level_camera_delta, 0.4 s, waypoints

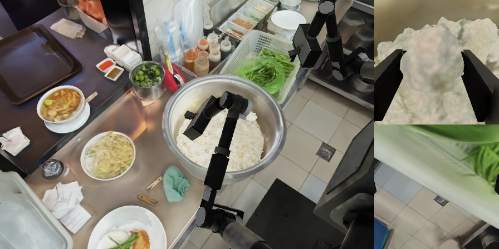R 454 877 835, -3 100 1, -6 -1 100, 82. L 6 947 578, -37 90 21, 48 0 88, 34. Camera 1043, 0 85 53, 100 0 0

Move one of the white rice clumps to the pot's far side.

R498498500 L492510522504500506501
